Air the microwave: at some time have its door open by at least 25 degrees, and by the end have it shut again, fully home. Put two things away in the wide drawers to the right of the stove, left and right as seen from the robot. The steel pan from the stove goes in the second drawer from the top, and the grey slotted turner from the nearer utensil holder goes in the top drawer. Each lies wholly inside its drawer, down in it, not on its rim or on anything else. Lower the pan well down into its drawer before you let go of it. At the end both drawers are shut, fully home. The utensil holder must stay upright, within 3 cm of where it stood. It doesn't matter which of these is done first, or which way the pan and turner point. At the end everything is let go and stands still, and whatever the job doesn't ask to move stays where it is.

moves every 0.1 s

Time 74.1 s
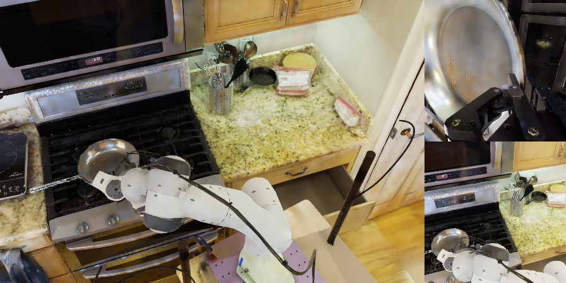C549 R394873511478579557529561427015e466748419

R500504500500500500485
R501504499500500500485
R501504499500500500485
R501504499
R501504499
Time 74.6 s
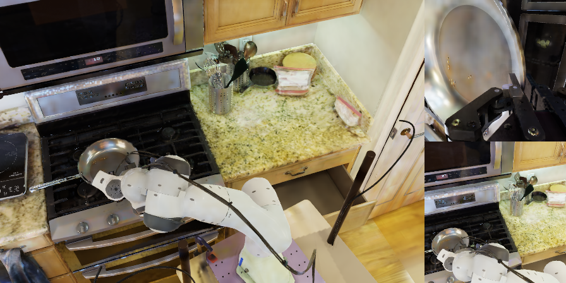C549 R394873511478579557528561426014e466748420

R501504500
R501503500
R501497501497499498490
R500490501493499496490
R500479504487499494490
R500468506483499492487
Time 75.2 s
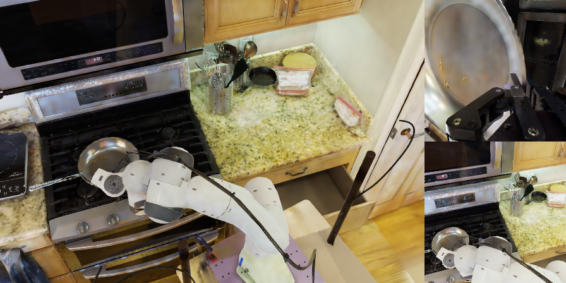C549 R394873511480584551529555421011e469744428

R499454510480498491488
R498442513478498491488
R495432518478497492490
R494429519478497492490
R492432521478496492490
